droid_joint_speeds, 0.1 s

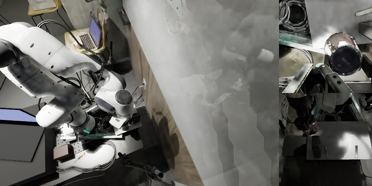R joints -57 -33 36 -166 23 131 54, 277 -133 192, -8 2 -100, 99 -10 -8, 58. Camera 277 -404 1019, 17 47 -87, 94 -33 0

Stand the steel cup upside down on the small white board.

[0.34, -0.15, 0.21, -0.06, 0.24, -0.12, 0.37, 0.79]
